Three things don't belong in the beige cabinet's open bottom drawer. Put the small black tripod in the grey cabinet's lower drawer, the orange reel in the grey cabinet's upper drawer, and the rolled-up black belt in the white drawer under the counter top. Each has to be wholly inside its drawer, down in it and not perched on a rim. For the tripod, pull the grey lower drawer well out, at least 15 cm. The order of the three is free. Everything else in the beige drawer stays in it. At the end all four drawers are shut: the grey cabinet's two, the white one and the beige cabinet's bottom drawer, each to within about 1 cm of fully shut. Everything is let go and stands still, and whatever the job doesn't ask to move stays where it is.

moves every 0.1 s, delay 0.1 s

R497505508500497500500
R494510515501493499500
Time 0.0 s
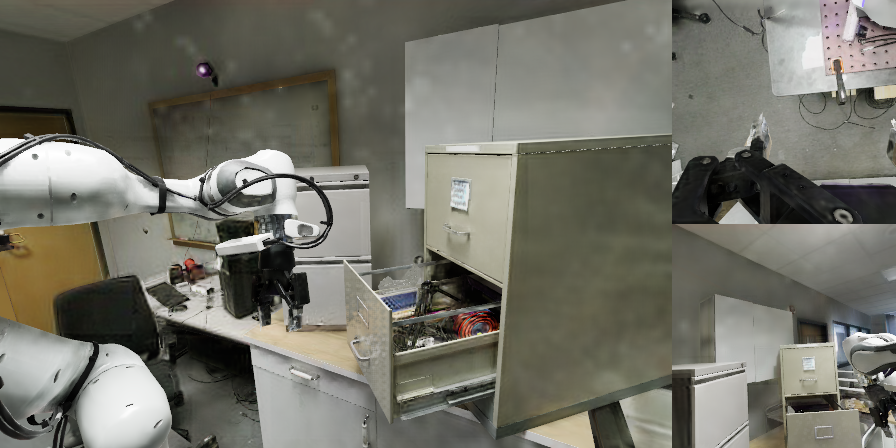C513 R468582394502594466425523561088e380518337

R490517527502488499500
R487522536503484498500
R486523537503484499500
R484524538503483499500
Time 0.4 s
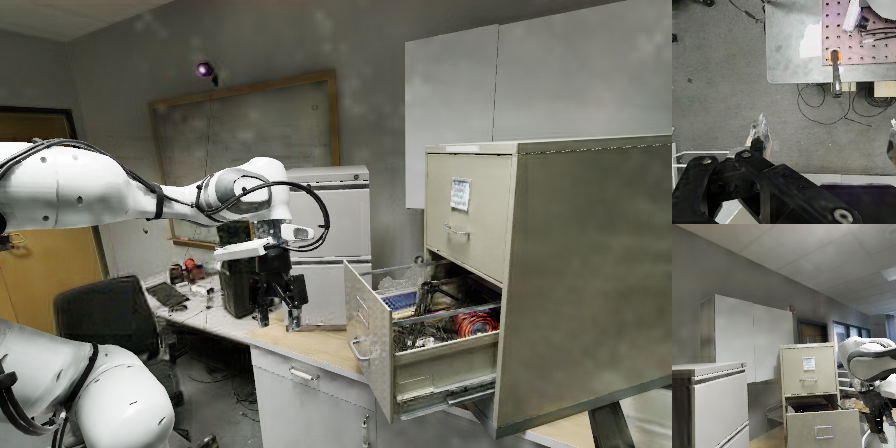C513 R466587400507594467419524554088e381518336

R484525539503483499500
R484525541504482499500
R483526542504482500500
R483526542504481500500
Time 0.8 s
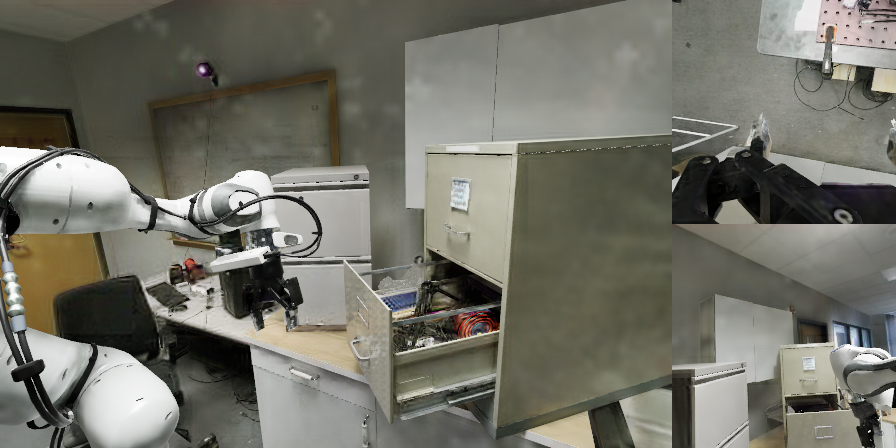C513 R462594412514595471412525540088e383518335

R483526541503481500500
R483527541503481500500
R483527542503481500500
R483527542503482500500
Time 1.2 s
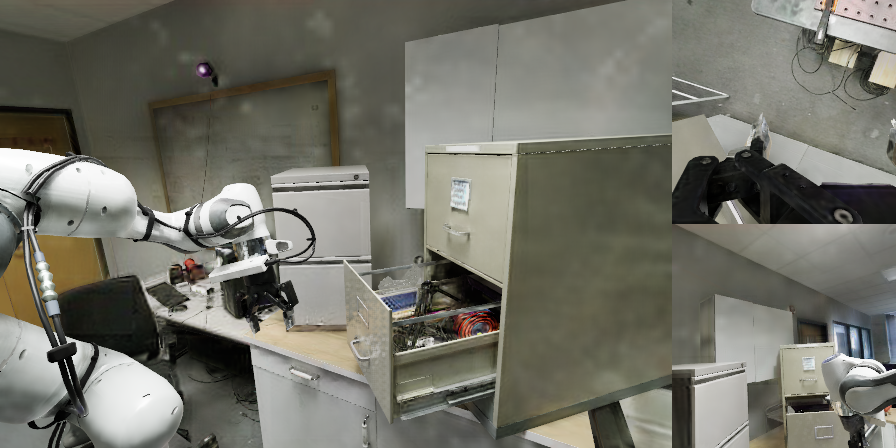C513 R458601424521595477406526524088e386516336

R483526542503482500500
R483526542503482500500
R483526542502481499500
R484526542502481499500
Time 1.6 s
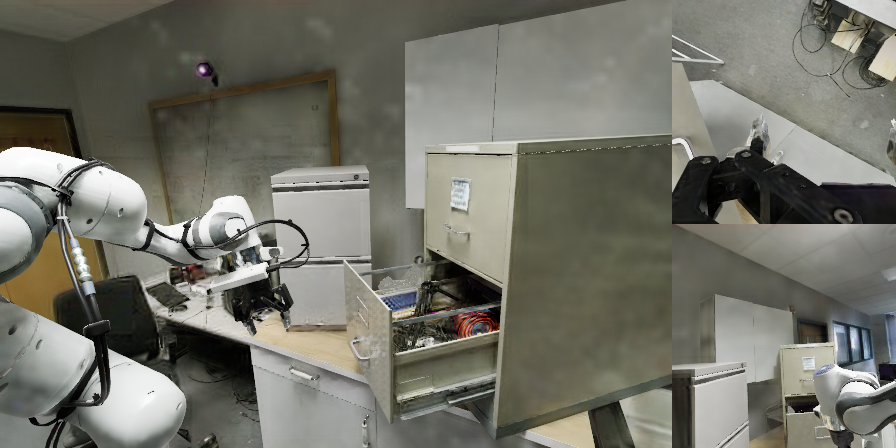C513 R453609436525595484404527508088e390514340

R485526542502481499500
R486526542502481498500
R488526542502481498500
R488526542502481497500
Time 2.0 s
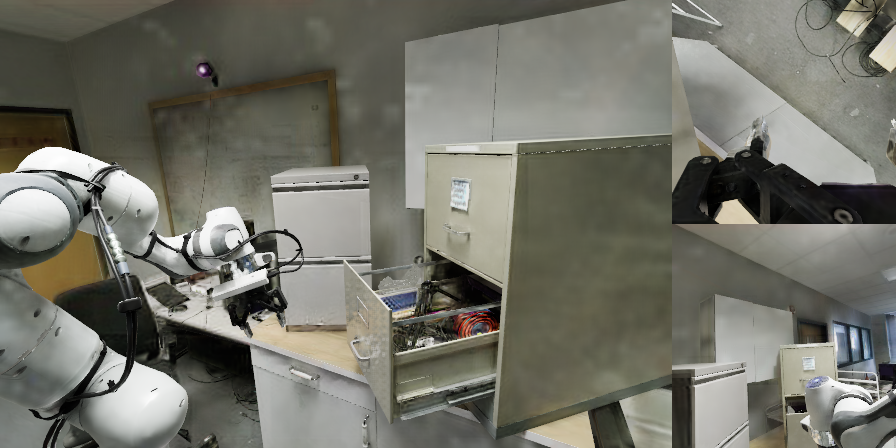C513 R448617448528596492404528492088e394511347

R488526542502480497500
R488527541502480497500
R488528542502481497500
R489529542502481497500
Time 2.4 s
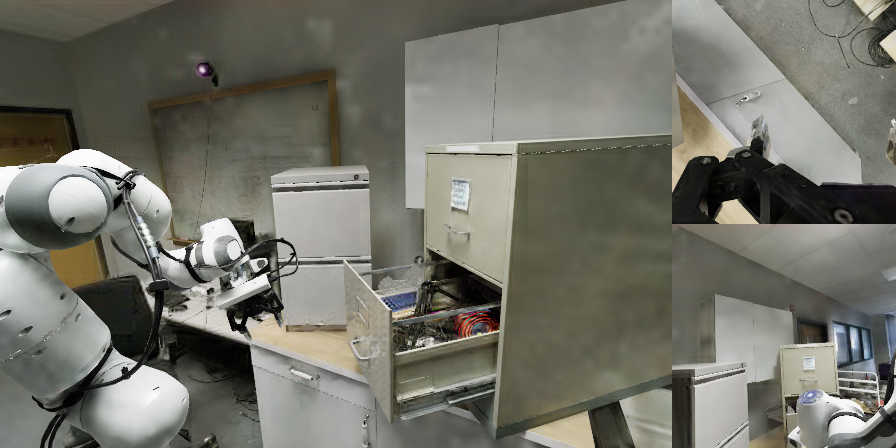C513 R444625460531595501408530475088e398509356

R493520532501486498500
R494521533501486498500
R495522536502486497500
R494526541503484496500
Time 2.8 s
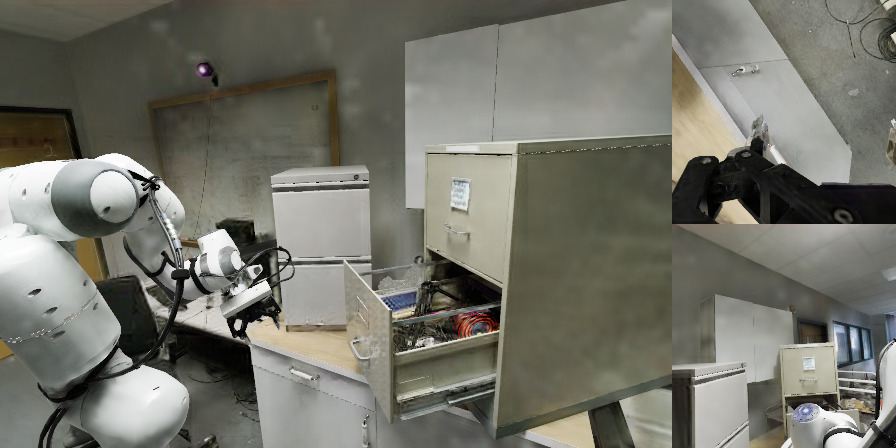C513 R441632469532594507413533463088e402509366

R495521533502488497500
R497525533503489497500
R499527536504489497500
R499532539505488497500
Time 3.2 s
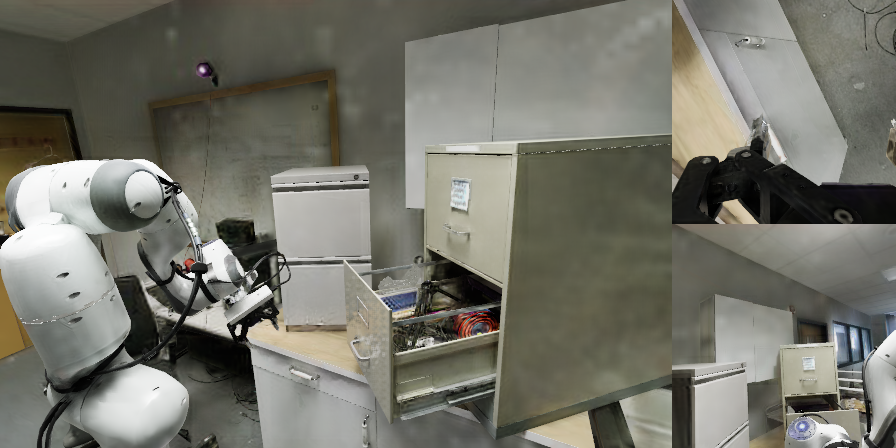C513 R439639477534593514421536451088e406509375

R499526531503491498500
R500529532503491498500
R500531534504490498500
R500535538506489497500
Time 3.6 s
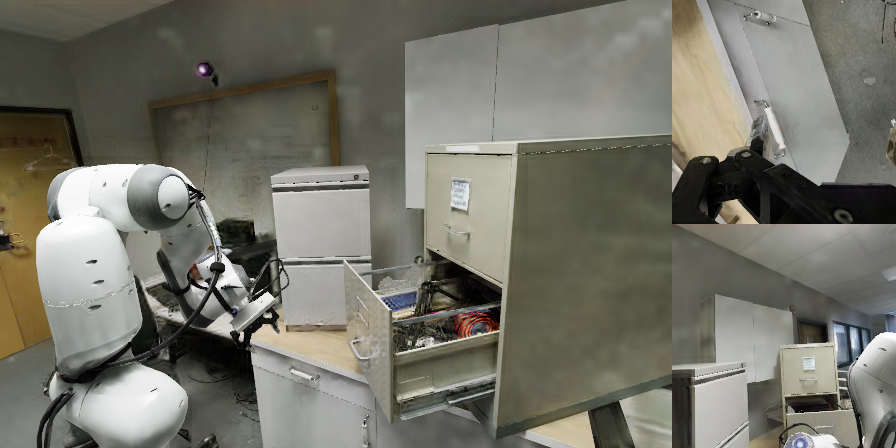C513 R438648484535591520428540444088e411511386

R501528530505492499500
R504532530505493499500
R505534531506492498500
R505538534507491497500
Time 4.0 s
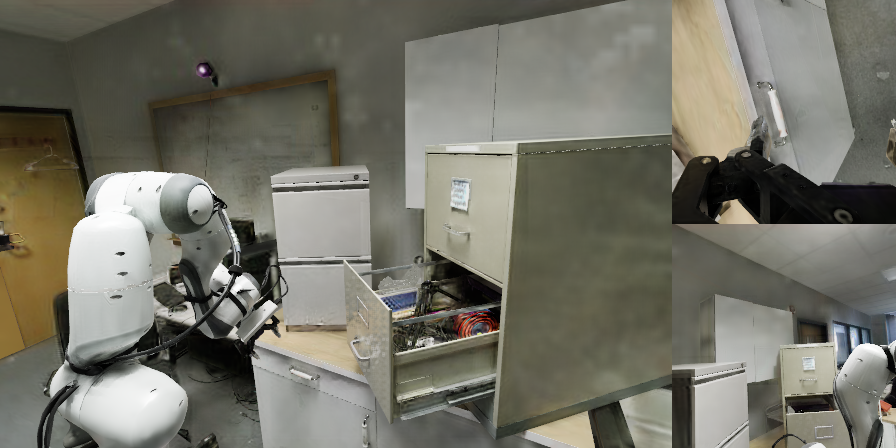C513 R438657491536589528435545439088e417516397

R503531528505493498500
R503534528505494498500
R504536529506493497500
R506540531508492497500
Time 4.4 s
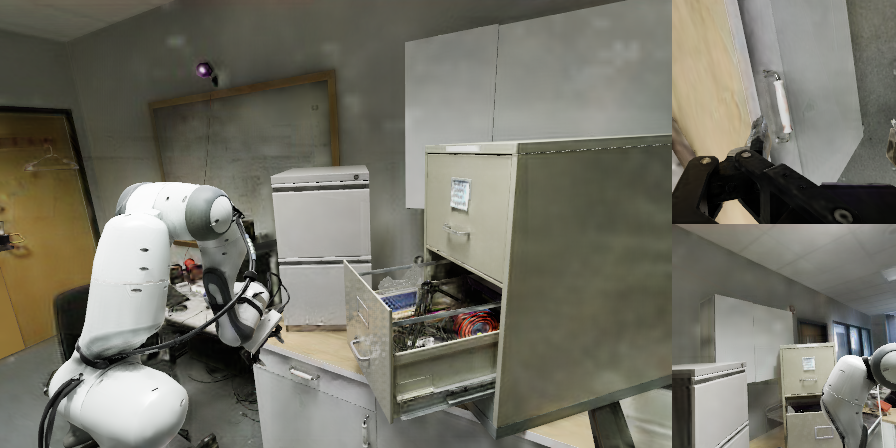C513 R439666497536587534441550436088e422522407

R505532525506494498500
R507535525506495497500
R509537526507495496500
R510541528508494495500
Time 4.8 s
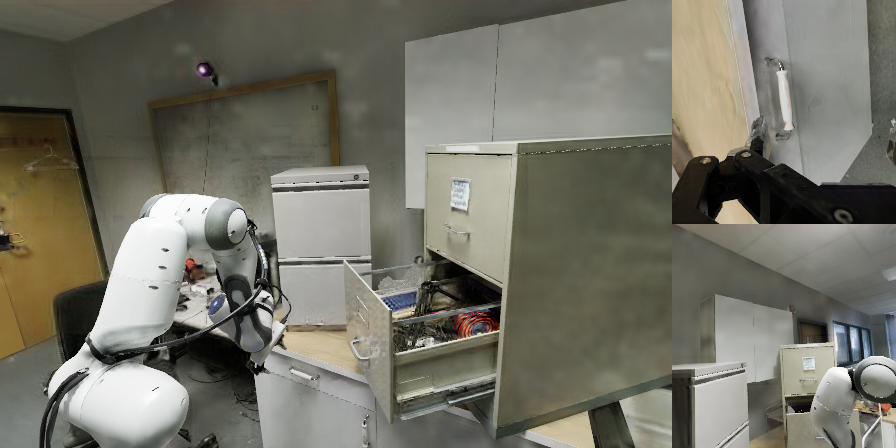C513 R441677502536584541447554435088e426530416

R507532524506496497500
R506534524507496498500
R508535525508495497500
R510540527509494496500
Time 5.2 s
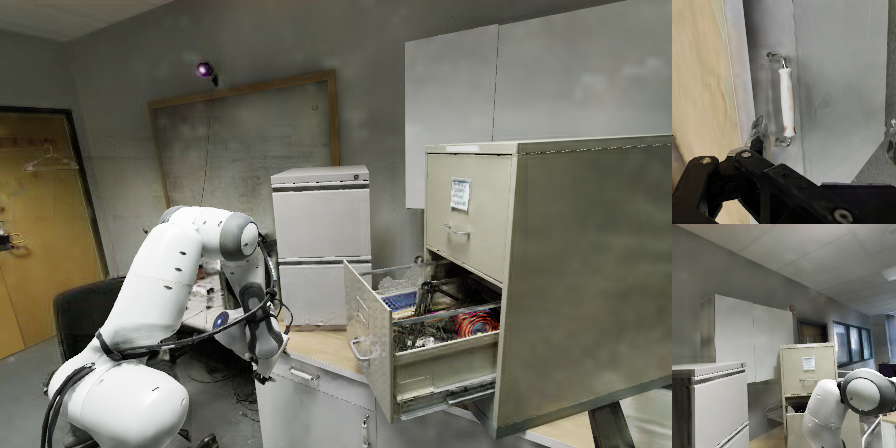C513 R443687506537580547453560435088e429538424

R508532521506496498500
R507533521506497499500
R507529521506497499500
R507527521507496498500
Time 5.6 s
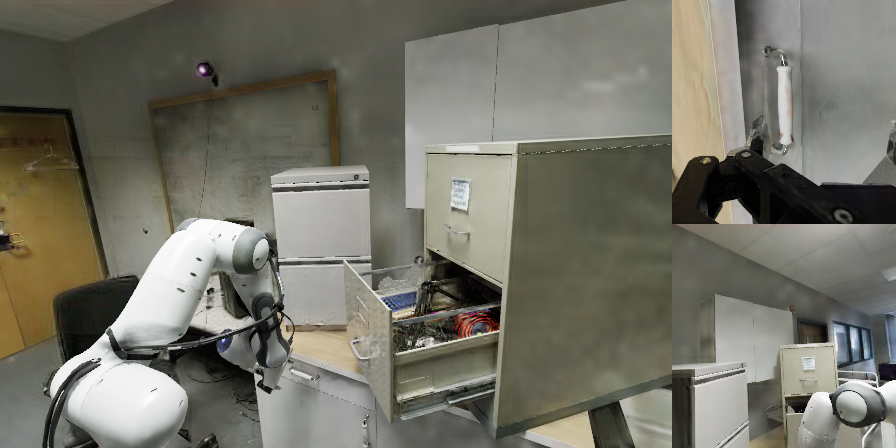C513 R445698510537576553458565436088e433547429

R507525519506496498500
R506521517505497499500
R504514514504498500500
R504510513504499500500
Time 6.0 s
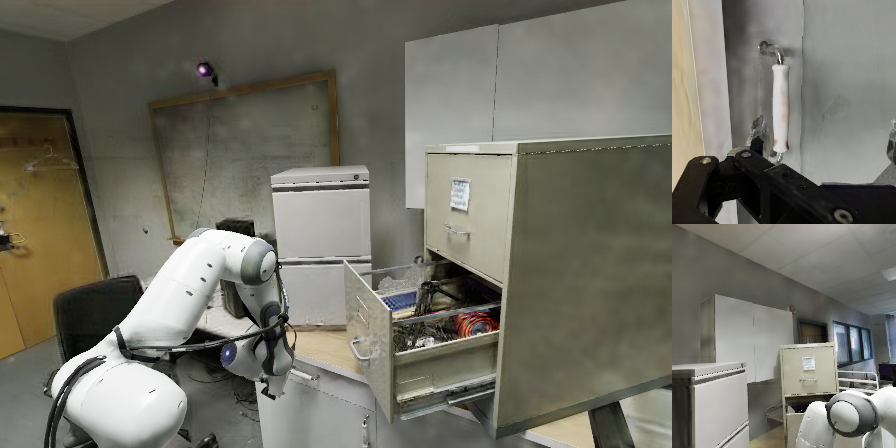C513 R447705513537573557462568437088e435554432

R504508512504499499500
R504507511504498499500
R503508511504498499500
R503508511504498500500
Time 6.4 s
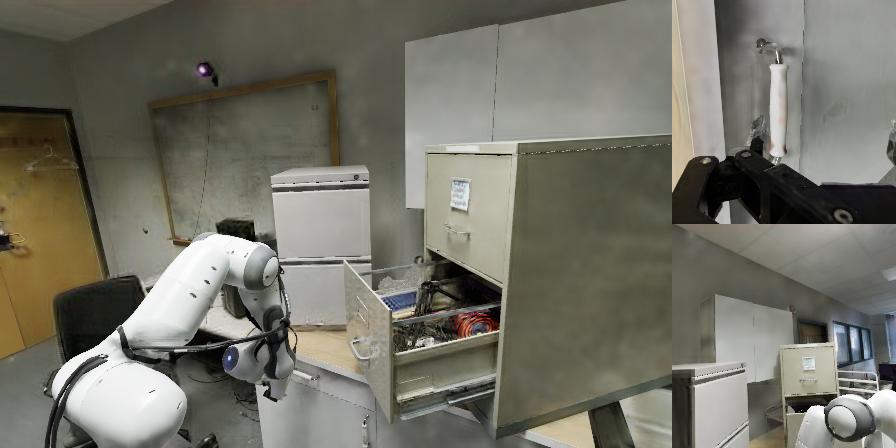C513 R447708515537572559464569438088e436557433

R504508510504499500500
R504506509503499500500
R503503508503500500500
R502501508
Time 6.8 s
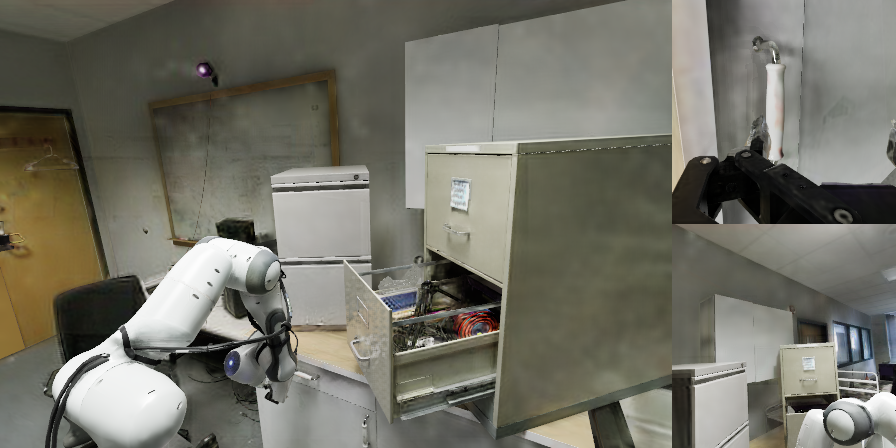C513 R448710516537571560465570438088e437560434

R501499507
R502499507
R502498506
R502499505
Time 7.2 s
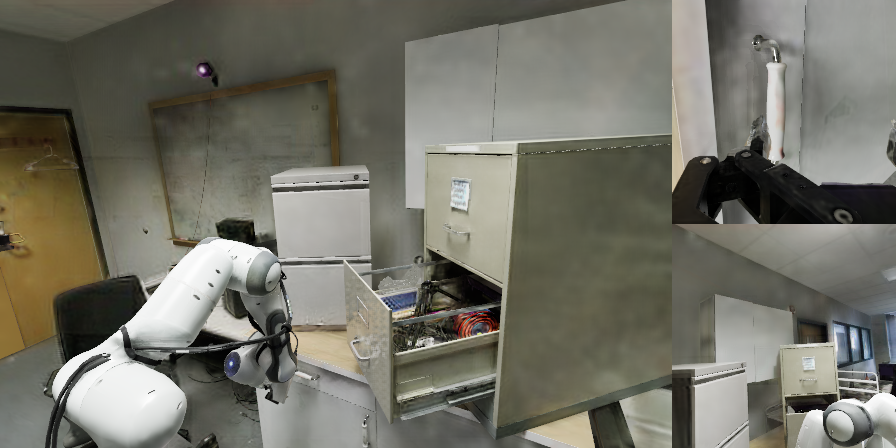C513 R448711517537570561465571439088e437560434

R501500503
hold
hold
hold
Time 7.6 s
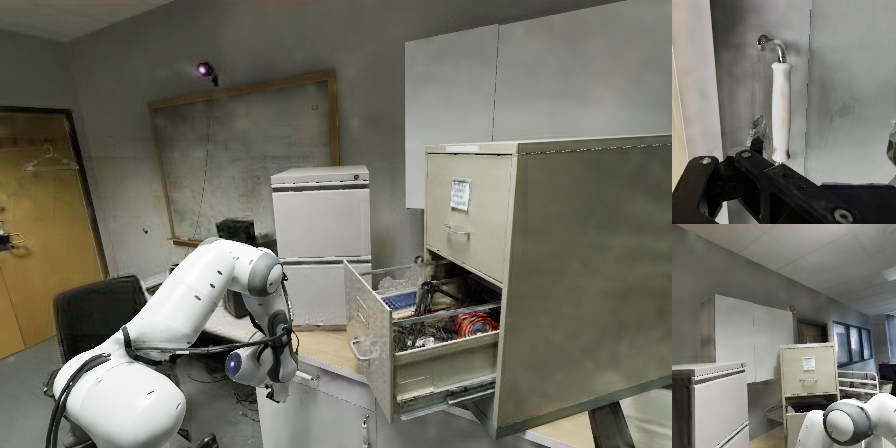C513 R449710518537570562465572440088e438561434

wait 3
R503505505
R507511512
R510518518
R513525522
R513528523
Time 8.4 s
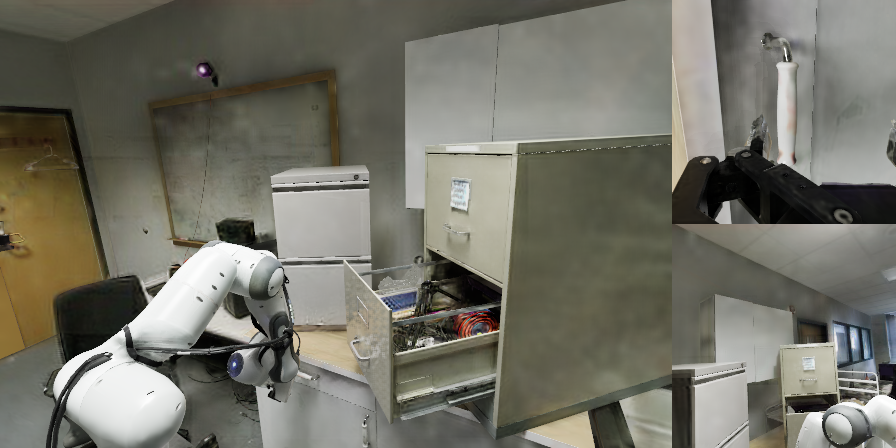C513 R450712521537568563464573442088e439564435

R513530522497498500500
R511527519496497501500
R510524516496497501500
R508522513496498501500
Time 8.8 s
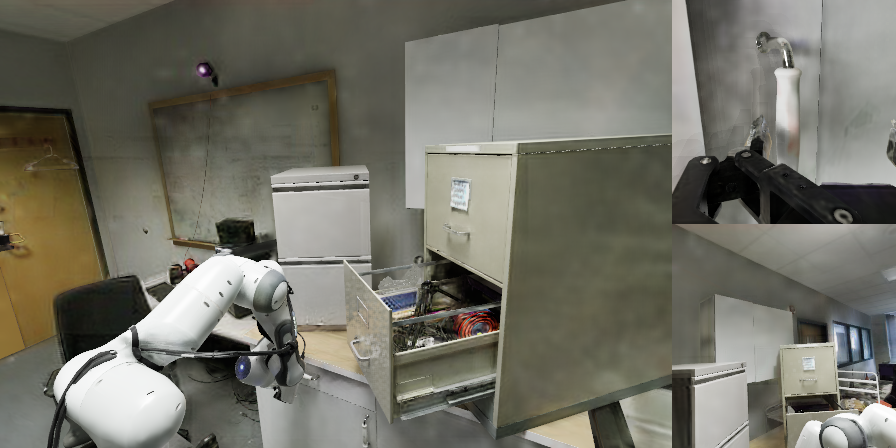C513 R453719527537569563464573442088e440573437

R506521510496498501500
R502523504495498501500
R500524500495498501500
R492522486493498502500
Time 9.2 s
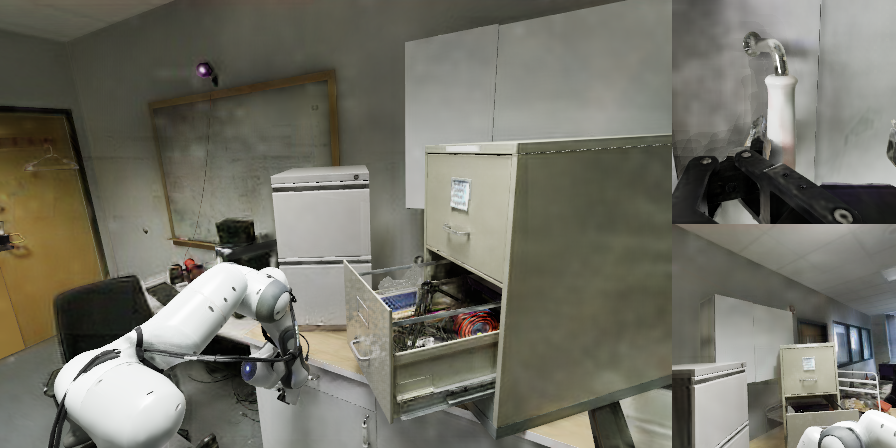C513 R455724530536570562463572441088e441579438

R485520474491499503500
R477518459490499504500
R470519446488499505500
R466519439487499506500
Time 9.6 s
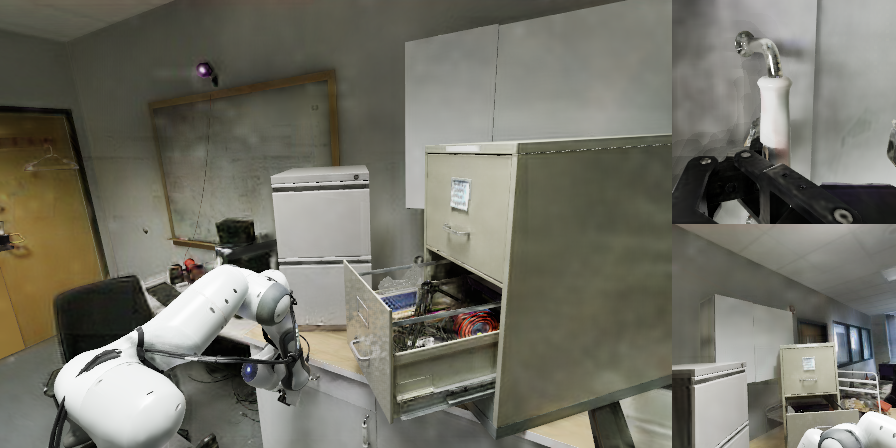C513 R455725529536570562463571440088e441580438

R461518431487499506500
R466518439488500505500
R463517436489500505500
R462517433489501505500
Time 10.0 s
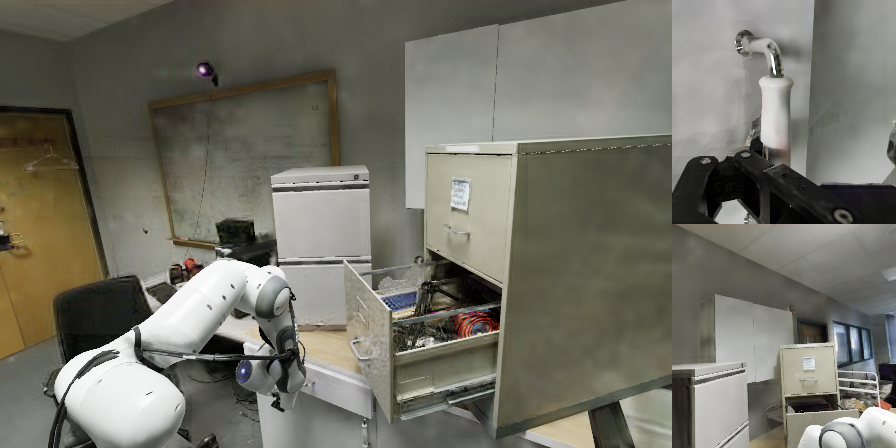C513 R450725521533574559463567436088e441575437

R466517440490501505500
R463516436489501505500
R462515433489500505500
R459514428489500506500e502486495
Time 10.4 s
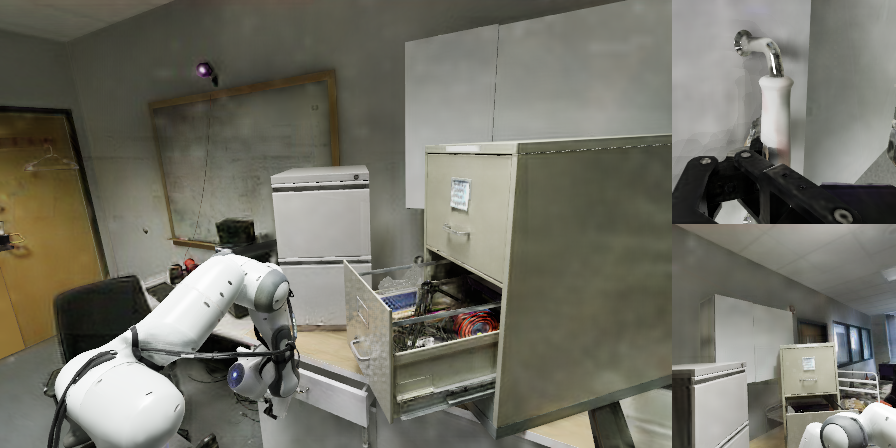C513 R445725512532576556462565434088e441571436

R464514437490500505500
R470514448491500505500
R470514447491500504500
R467513442491500504500
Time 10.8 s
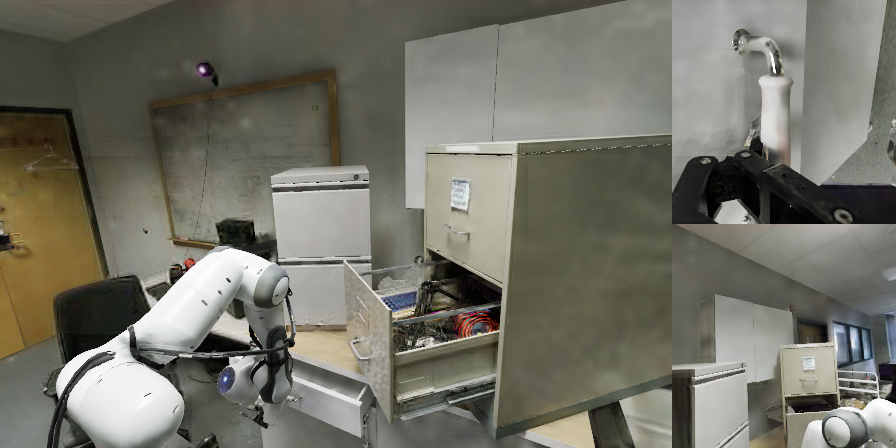C513 R439725502530579554460562432088e441567435

R463512434490500505500
R466511440490500505500
R465504438490500505500
R465497438490500505500e501482492
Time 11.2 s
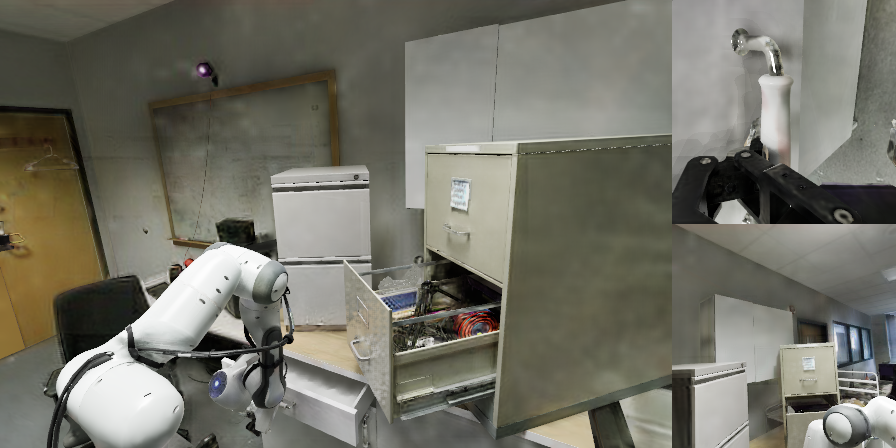C513 R434725494529581551459559430088e441565434

R469494444491500504500e501482492
R476472457491501503500
R485450471492501502500
R495429486493501500500
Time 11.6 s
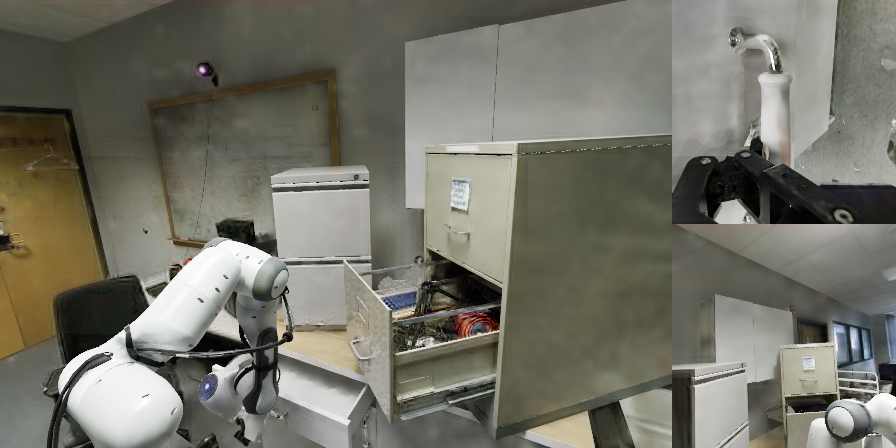C513 R427724483526585547456553428088e441560432

R505414497493500498500
R509430498495500497500
R511429500496500497500
R513429504496501496500
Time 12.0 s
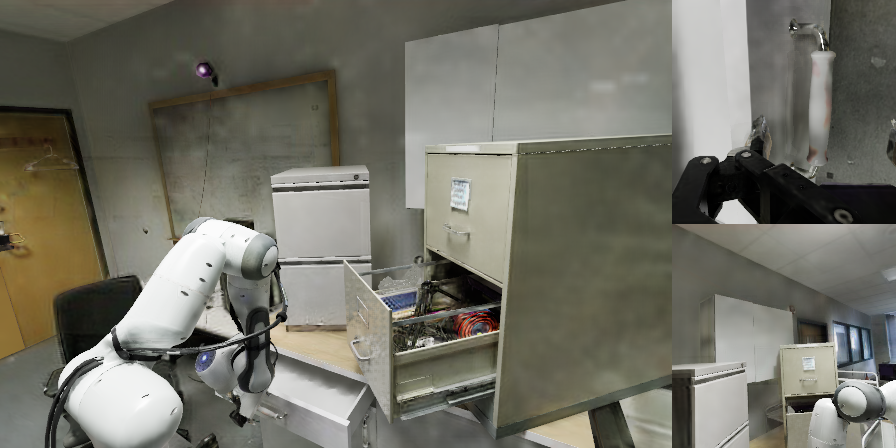C513 R426706485525587543455550426088e437546426

R513425506495502496500
R513421508495502496500
R510429506496501496500
R506440503497500497500
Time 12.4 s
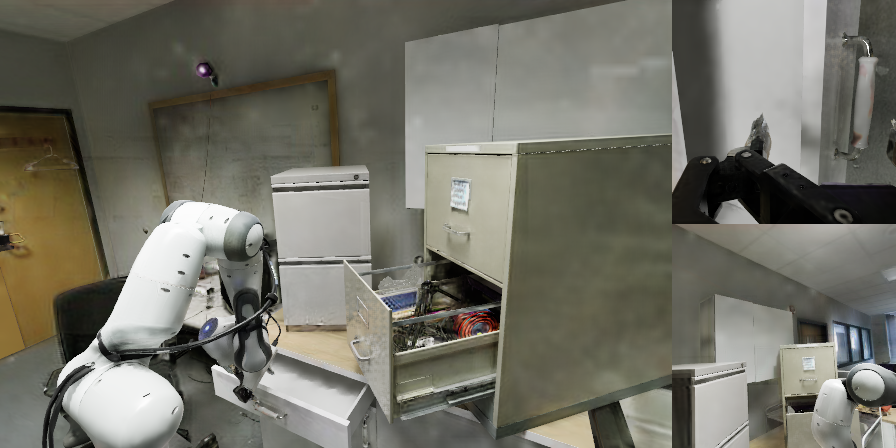C513 R431686490529588538455548425088e431533417

R502460496497500498500
R500476492
R498487490
R498492491
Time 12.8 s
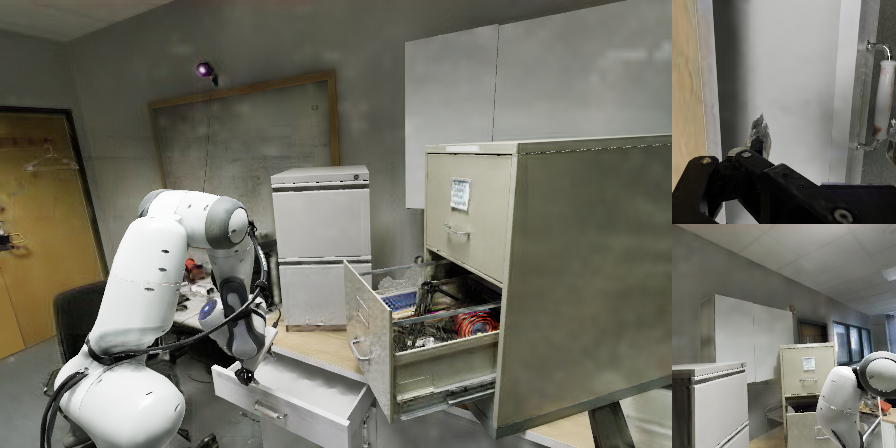C513 R432678491530587538456548424088e427526412

R497492493
R497492494
R498491496
R498492497
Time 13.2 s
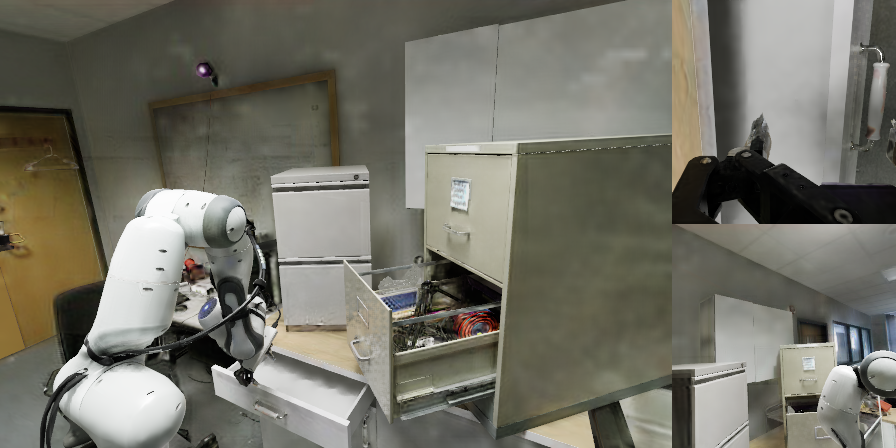C513 R432677490530588536456547423088e426526411

R500495498
R500498498
hold
R500502500
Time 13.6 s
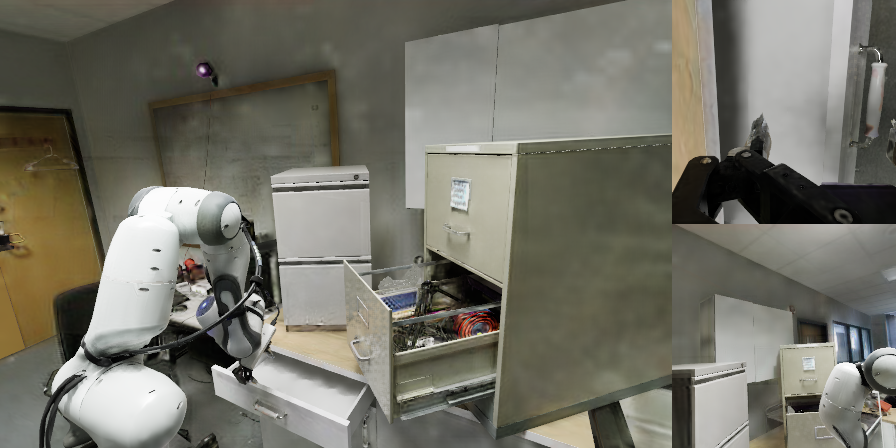C513 R432675489530588536456547423088e424524410

R500503501
R500502501
R500502501
R500502501
R500502501
R500502501
R500502501
R500502501
R500502501
R500502501
R500502501
R500502502
R500502502
R501501502
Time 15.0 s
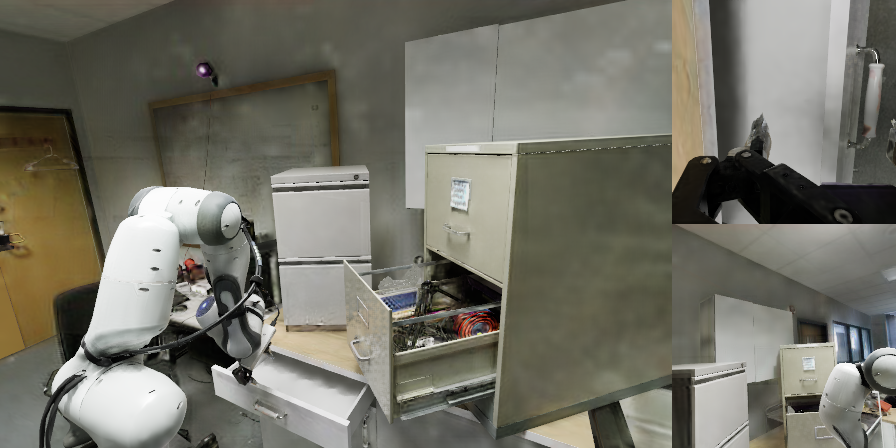C513 R431676489530588536456546423088e424524410

R501500502
hold
hold
hold
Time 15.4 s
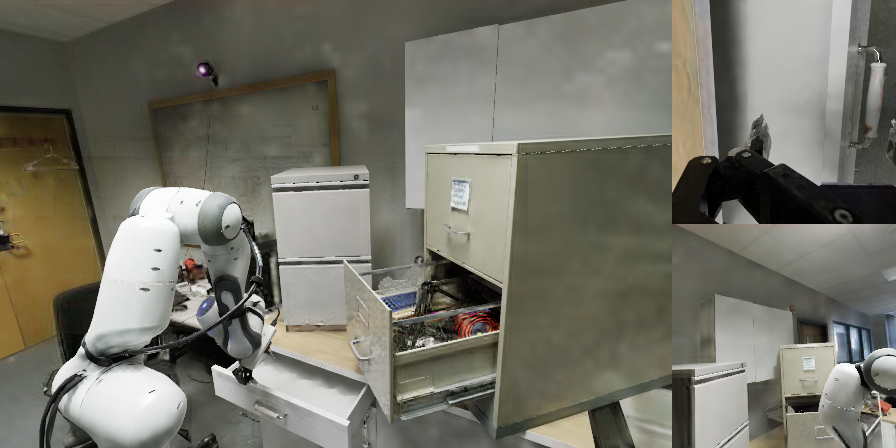C513 R432676489530588536456547423088e424524410

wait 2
R504491501500501500500
R507482502499502501500
R513462504498505502500
R519443506497508503500
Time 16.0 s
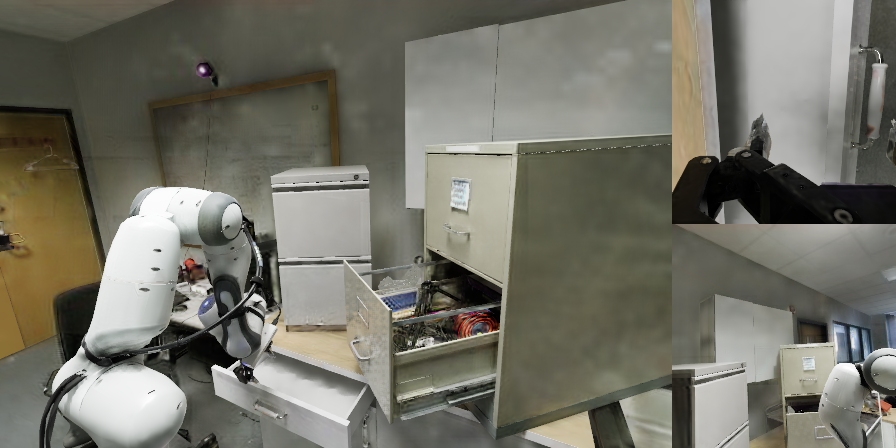C513 R433675490530589534454545424088e424524409

R524429505498509502500
R518440498499506501500
R517438493498506501500
R516437490496507502500
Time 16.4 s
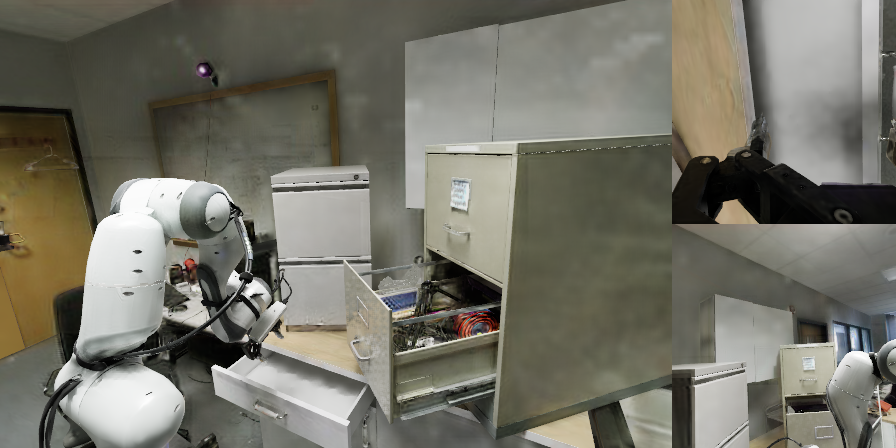C513 R440659496529591530446542427088e421518400

R519430492495509502500
R523424492494510502500
R523422492494510501500
R522422494494510502500
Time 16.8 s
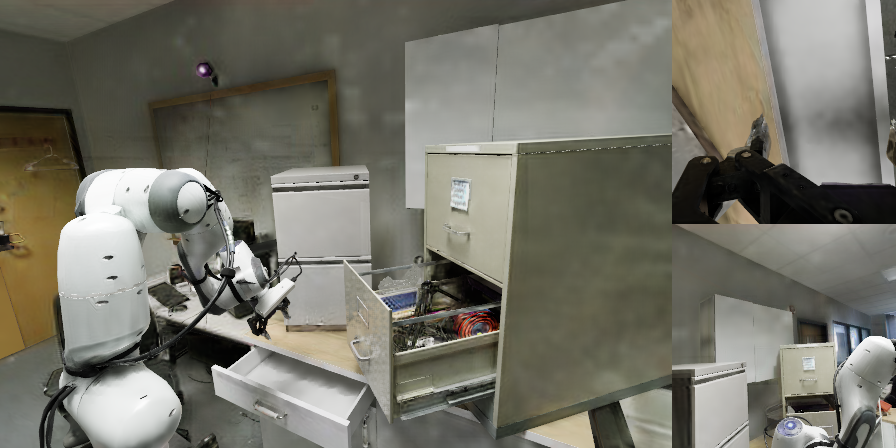C513 R447640497527593524437537432088e415513390

R521423497494510502500
R521426499493511503500
R522427500493511504500
R526430498493511505500
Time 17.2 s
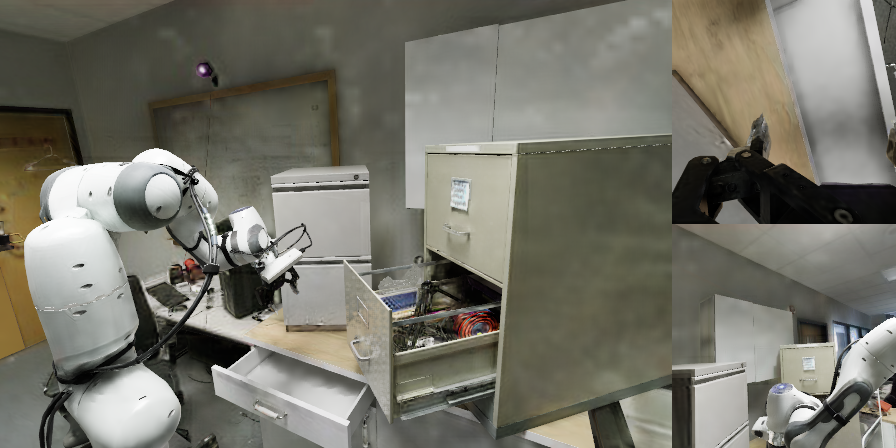C513 R454617498528595517429532437088e409510381

R531432496494511506500
R537436491494512507500
R540439488494512508500
R544445483494511509500
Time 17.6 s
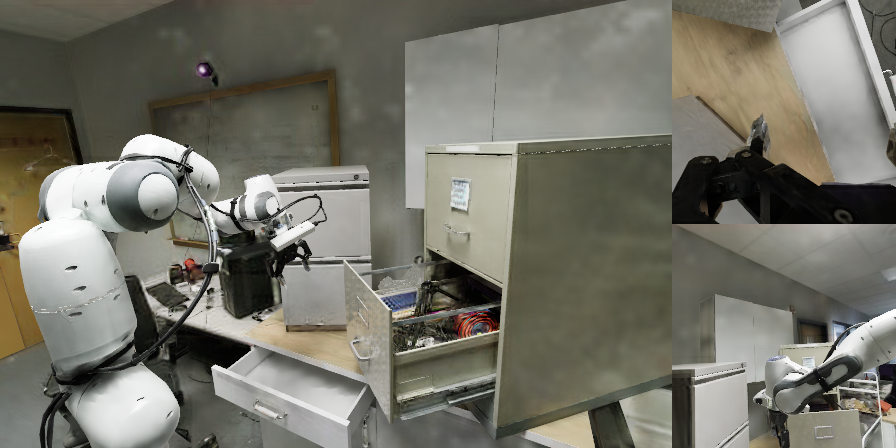C513 R465597497525596510421526445088e410510380

R547451481495511509500
R545464481496509509493
R541474481496508509493
R536481482496506509495
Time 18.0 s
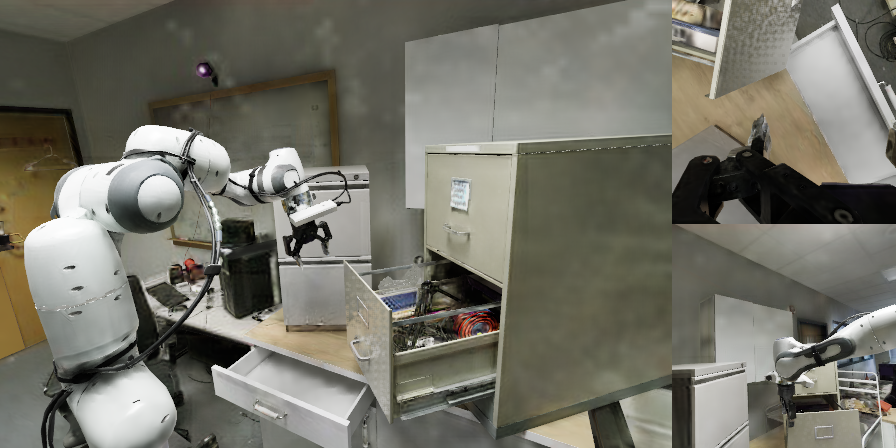C513 R481582490519598504414519453083e413510381

R522488488497504507500
R522489487498504506500
R524490484498504506500
R529489479498505507500
